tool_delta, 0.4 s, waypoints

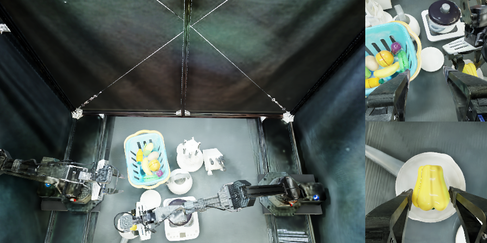R -198 1193 70, -61 78 -12, -20 0 98, 49. L -229 1023 211, 76 65 -4, -5 0 -100, 49. Camera 1249, 2 90 44, 100 -2 0

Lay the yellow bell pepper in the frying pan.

R493499523501503501493 L500500500500500500501
